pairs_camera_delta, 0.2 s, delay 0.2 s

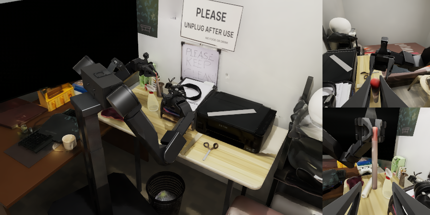R 28 -88 1782, -56 -54 63, 83 -36 43, 49. L -33 -198 1795, 72 46 -52, -69 40 -60, 13. Camera 1255, 0 -83 -56

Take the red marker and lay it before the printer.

R: position x=+0 y=-3 z=-2 rotation rx=+0.4 ry=+0.5 rz=-0.3 grip=+1 | L: position x=+2 y=-2 z=-2 rotation rx=+0.3 ry=+0.3 rz=-0.2 grip=-13
